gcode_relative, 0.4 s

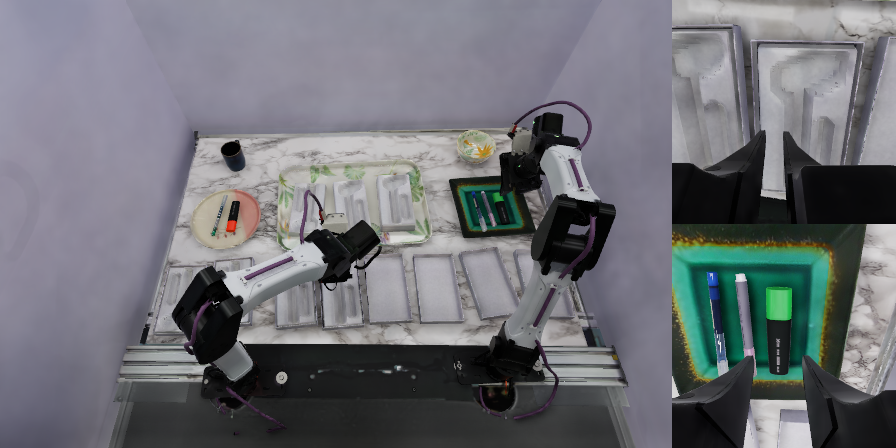R 446 -423 98, 40 1 -92, 2 -100 0, 39. L 227 85 90, 47 11 -88, 5 -99 -9, 14. Camera -151 58 962, 51 1 -86, -4 -100 -3

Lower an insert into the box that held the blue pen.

T1 G91 G1 X0.0 Y0.0 Z0.0 A0.0 B0.0 C0.0 S39.3
T2 G91 G1 X108.4 Y-14.8 Z6.9 A-4.8 B-1.6 C0.7 S45.7
